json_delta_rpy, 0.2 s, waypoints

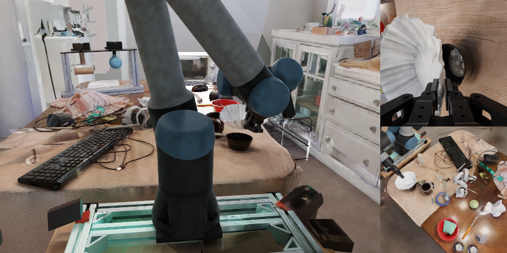R 323 -234 118, 72 7 -69, -69 1 -72, 9. Camera -559 56 440, 93 -11 -34, -12 -99 0

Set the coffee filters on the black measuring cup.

{"arm": {"position": {"x": -2.8, "y": 1.3, "z": -11.7}, "rotation": {"roll": -3.2, "pitch": 1.7, "yaw": -0.1}}}
